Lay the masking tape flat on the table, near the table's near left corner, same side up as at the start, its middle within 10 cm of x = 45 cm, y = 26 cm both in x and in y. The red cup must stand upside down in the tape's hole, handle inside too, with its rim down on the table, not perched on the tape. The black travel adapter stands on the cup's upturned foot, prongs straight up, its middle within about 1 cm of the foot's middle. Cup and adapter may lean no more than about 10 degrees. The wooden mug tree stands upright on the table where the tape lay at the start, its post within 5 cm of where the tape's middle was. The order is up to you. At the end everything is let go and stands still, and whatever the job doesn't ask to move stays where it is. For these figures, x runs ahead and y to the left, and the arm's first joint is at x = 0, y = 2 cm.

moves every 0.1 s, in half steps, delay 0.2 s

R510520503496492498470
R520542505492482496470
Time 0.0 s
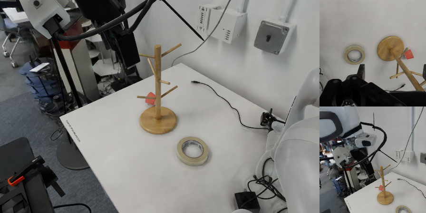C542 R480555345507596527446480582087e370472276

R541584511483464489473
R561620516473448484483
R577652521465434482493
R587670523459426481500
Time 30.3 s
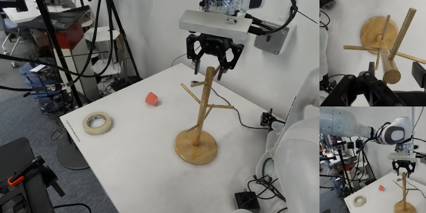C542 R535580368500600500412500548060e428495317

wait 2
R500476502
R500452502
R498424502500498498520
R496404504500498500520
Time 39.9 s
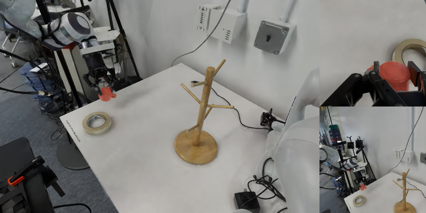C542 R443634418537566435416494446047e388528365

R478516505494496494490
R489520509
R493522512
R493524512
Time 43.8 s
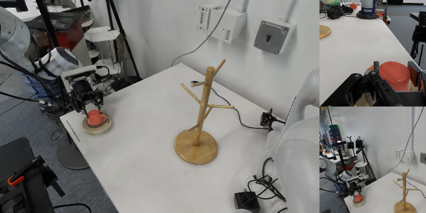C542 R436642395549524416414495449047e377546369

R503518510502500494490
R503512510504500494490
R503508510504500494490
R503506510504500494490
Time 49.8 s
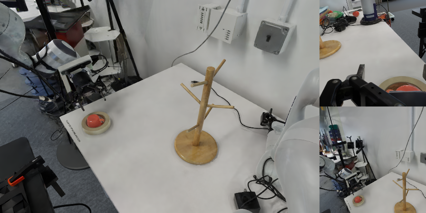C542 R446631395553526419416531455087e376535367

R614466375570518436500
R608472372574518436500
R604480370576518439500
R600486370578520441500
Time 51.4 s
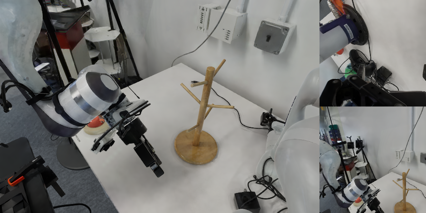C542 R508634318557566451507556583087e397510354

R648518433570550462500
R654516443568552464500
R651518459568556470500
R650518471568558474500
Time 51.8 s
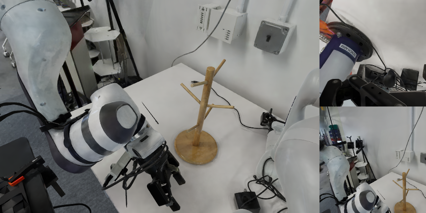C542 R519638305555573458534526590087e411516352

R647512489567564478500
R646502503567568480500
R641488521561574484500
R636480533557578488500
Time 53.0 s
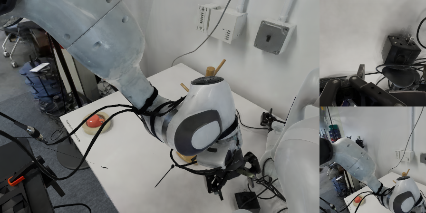C542 R556641315530591471595475520087e443515320

R536520494502512498500
R530516494502508498500
R526512496502508498500
R526510498504508498500
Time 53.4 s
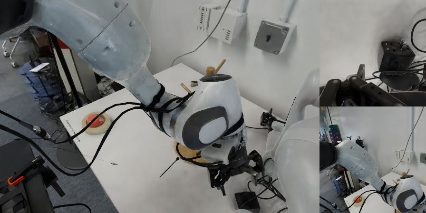C542 R558643315529591470595475517087e444518321

R524508498502506498500
R522504501
R514500503
R508498504
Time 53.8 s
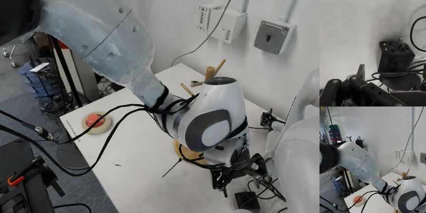C542 R560644314529591470596474514087e445520321

R502496504
R498496502
R496496500
R494498500
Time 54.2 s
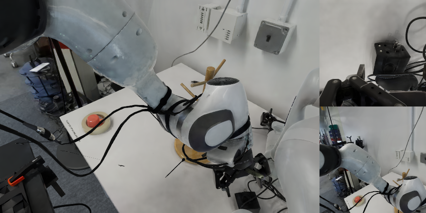C542 R562644315529591470595474514087e446521321

R494498500
R494498500
R494498500
R494498500
R494498500
R494498500
R500514496500504502500
R506532494500508502500
R515548491500508502500
R525560488
R533562486
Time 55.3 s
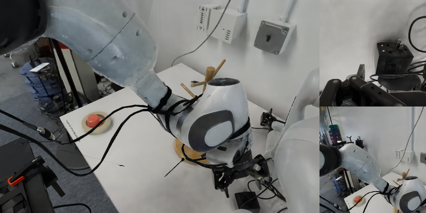C542 R560646314527591469596475511087e446523321

R535560484
R533542490
R528526498
R524516501
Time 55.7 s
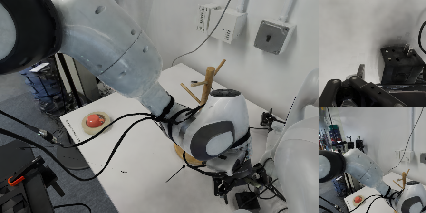C542 R562653312526591468597476510087e448527321

R520512505
R518510503
R516510503
R514510501502500498460
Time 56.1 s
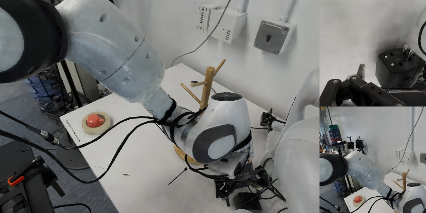C542 R563654312526591468596476510087e449530320

R510508499502500498460
R506504500500500500460
R504502500500500500460
R502498502500500500460
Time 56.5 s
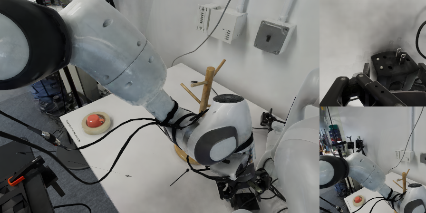C542 R565655312527591469596475509065e450531320

R498498502500500500460
R496498500500500500460
R496498500
R496498500
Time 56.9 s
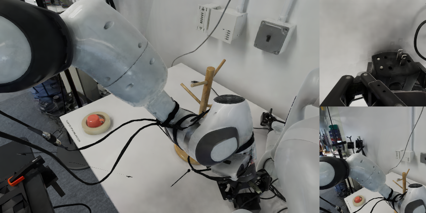C542 R565655312527591469596475509065e450532320

R496498500
R496498500
R496498500
R496498500
R496498500
R496498500
R496498500
R496498500
R496498500
R496498500
R496498500
R496498500
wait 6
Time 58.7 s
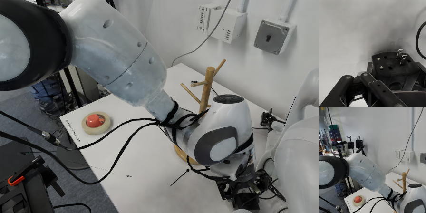C542 R564655312527591469596475509065e450531320

hold
R498480502
R494464504502498500490
R462450500508494506490
R430442496513490513490
R388446495523484521490
R356450501530478530490
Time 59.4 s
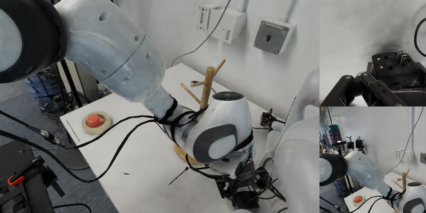C542 R562651312526592471597476510065e448525318

R331456517538472536490
R318456531542466541490
R314458551545464543490
R316462563547462545490
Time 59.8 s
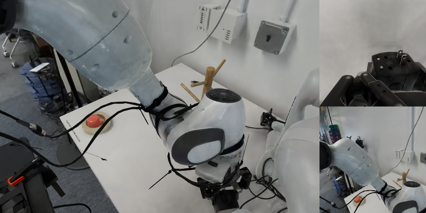C542 R540648313512598487598490518065e444510310

R325464577547460543490
R336468586547460543490
R350472597550462541490
R361476606550464539490
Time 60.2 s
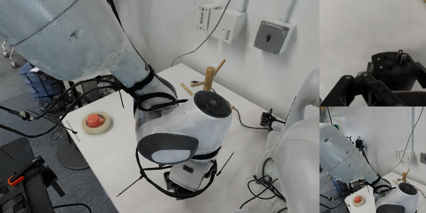C542 R512645325489599511593507535065e439499299

R373476612552466535490
R381476615552468533490
R386476619552470531490
R394478624552472531490
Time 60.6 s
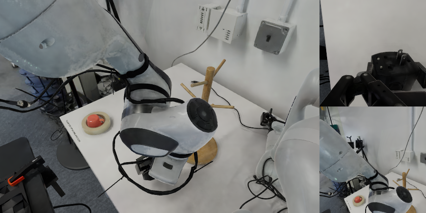C542 R488644342465589530583514554065e437497295

R400480628554474529490
R404482632554478529490
R414482625553482525490
R423480617551484523490
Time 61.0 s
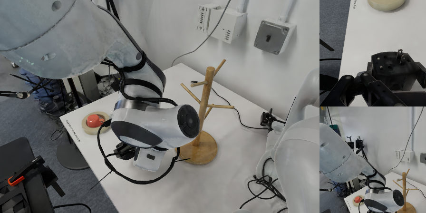C542 R467641360446573542571512569065e440499294

R442478601545488519490
R456478587539492516490
R482478567531496512490
R497478554525500510490
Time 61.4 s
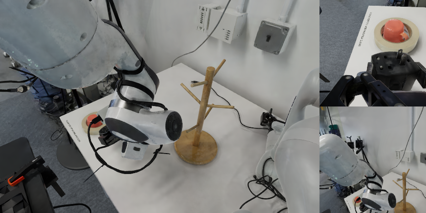C542 R450640375435557550563505577065e444504295

R518480537520502507490
R530480526514504505490
R539482518512504503490
R541482517510504503490
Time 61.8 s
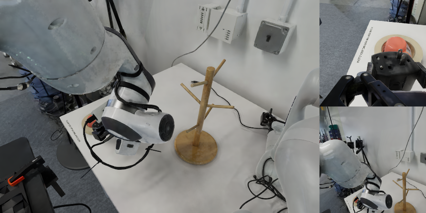C542 R445640380432552552562503579065e445507295

R541482517510504503490
R541484517510504503490
R537486514508504500490
R527492510506504500490
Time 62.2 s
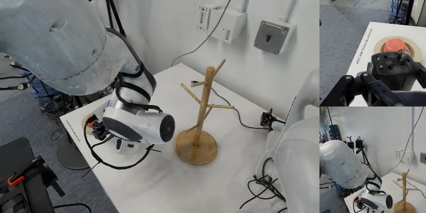C542 R447638381432550553562501579065e446507294

R514498507
hold
R496502502
R494500500
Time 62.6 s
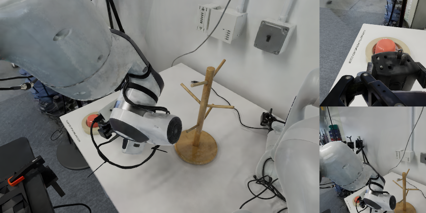C542 R451637382433549556564499577065e447509293

hold
hold
hold
hold
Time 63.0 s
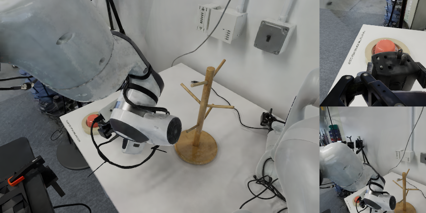C542 R450637382432548556563499577065e447509293

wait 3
R485498511502498502490
R470494524506496504490
R455492539510494507490
R445490551513492511490
R440492556515492513490
R440496558517492513490
R444498557517494513490
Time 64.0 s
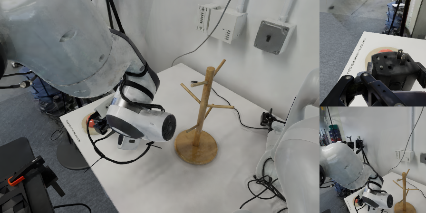C542 R443635388429543556561498579065e448510295

R449500553515494513490
R459502546513496511490
R468506538511498509490
R476510535509500509490
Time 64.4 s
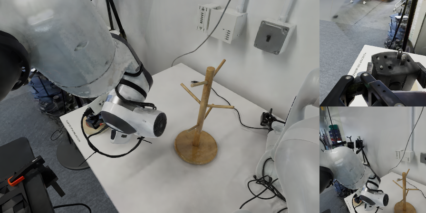C542 R434635395425536556558496581065e449513297

R482516531508500506490
R488520527508500504490
R492524526506500502490
R499528522
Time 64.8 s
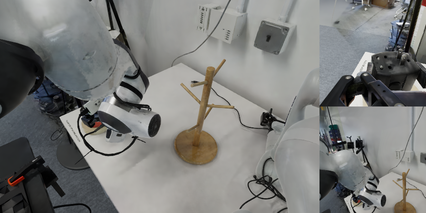C542 R429636398423532556557494582065e451516299

R505530518
R507532516
R509534515
R509530513
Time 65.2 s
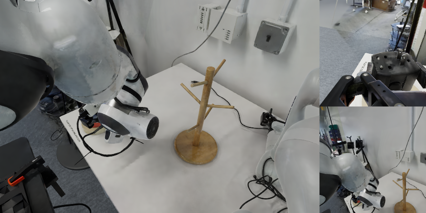C542 R428637399423530556557494582065e452519299

R509526511
R509522511
R509520509
R505516508
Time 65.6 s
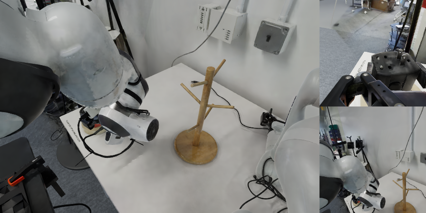C542 R428639399423530557558494581065e452521300

R504512504
R500506502
hold
hold
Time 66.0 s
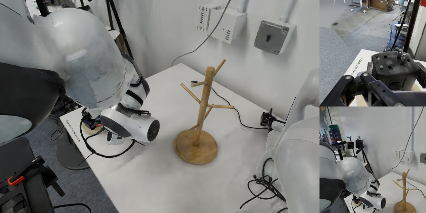C542 R429641401424530557558493581065e453522300

R500502496
R500502496
R500502496
R500502496
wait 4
R500500496500500500523
R500500496500500500523
R500500496500500500523
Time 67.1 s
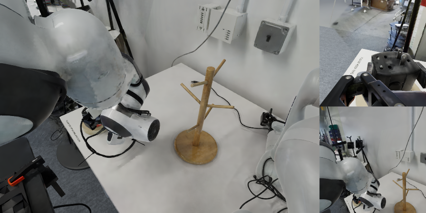C542 R429641401424530557558493581065e453522300

R500498500500502502515
R498494504500502502507
R498494506
R500494506
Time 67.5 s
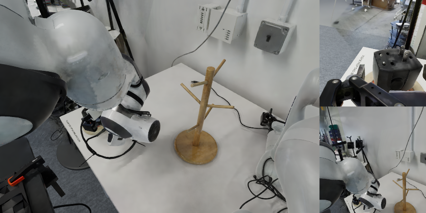C542 R429642400423531556557493582087e453523300

R500494506
R500494506
R500494506
R500494504
R500496502
R510484495
R521474485
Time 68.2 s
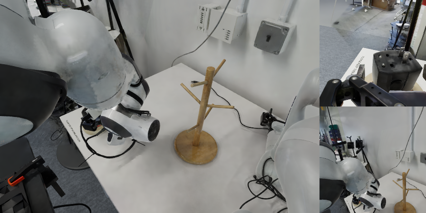C542 R429641400423531556557493582087e453522300

R536456474
R546440463
R559422450
R568412438
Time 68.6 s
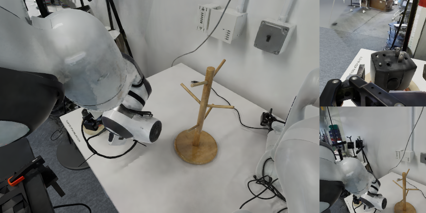C542 R433638399424529558559493580087e453520298

R568418434498494498500
R564428430496494496500
R548450439496492496500
R533464448494492498500
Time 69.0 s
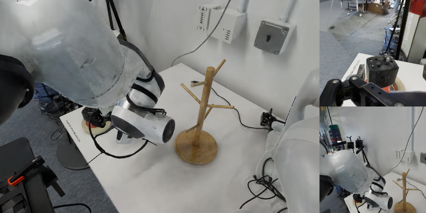C542 R445626392426528561561492579087e450514293

R514480463494492498500
R502492474496492498500
R495496480496492498500
R493498480496492498500
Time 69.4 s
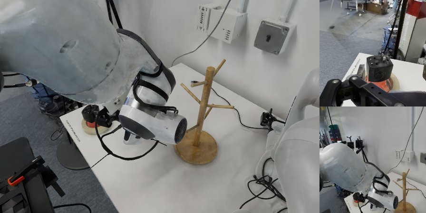C542 R449622389426529561561492579087e448511291

R493498480496492498500
R493498480496492498500
R497498484496492498500
R499498490496494498500
R498498496
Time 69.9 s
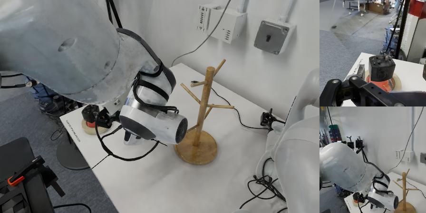C542 R448622386424529558559493580087e448510291

hold
hold
hold
hold
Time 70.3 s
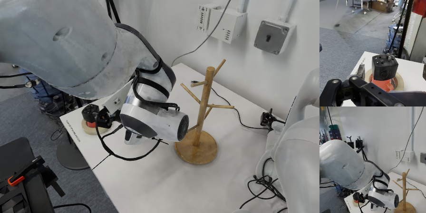C542 R448622386424531557558493581087e447509291

hold
hold
hold
hold
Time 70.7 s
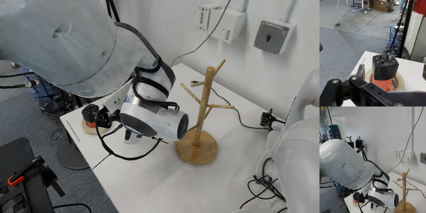C542 R448622386424531557558494581087e447509292

hold
hold
hold
hold
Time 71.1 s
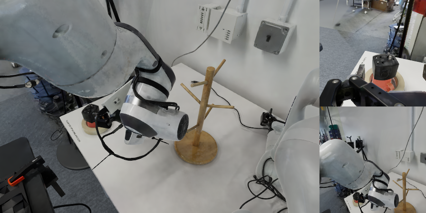C542 R448622386424531557558494581087e447509292

hold
hold
hold
hold
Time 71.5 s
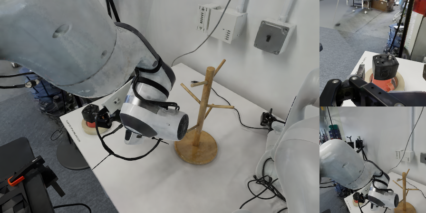C542 R448622386424531557558494581087e447509292

hold
hold
hold
hold
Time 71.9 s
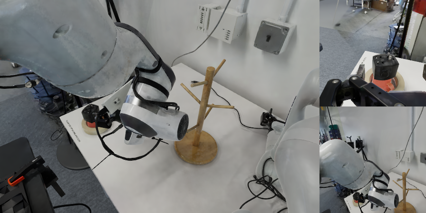C542 R448622386424531557558494581087e447509292

done
